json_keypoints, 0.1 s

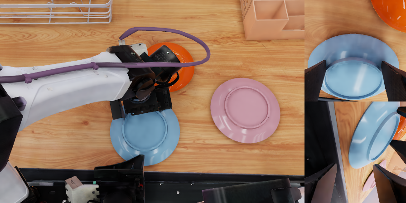R 67 57 30, 72 1 -70, 70 -1 72, 61. L 219 53 30, 27 5 -96, 19 -98 0, 84. Camera -8 14 698, 35 2 -94, 1 -100 -1
{"right": {"points": [-18.8, 56.4, 113.3, 39.4, 57.8, 0.9, 95.5, 56.8, 58.7]}, "left": {"points": [186.2, 46.4, 145.1, 228.7, 1.4, 29.8, 208.5, 103.9, 29.6]}}

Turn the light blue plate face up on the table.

{"right": {"points": [-13.2, 55.7, 101.7, 47.2, 52.9, -9.4, 101.7, 54.0, 48.8]}, "left": {"points": [170.3, 49.8, 142.9, 206.6, 3.2, 26.2, 193.6, 106.8, 27.4]}}
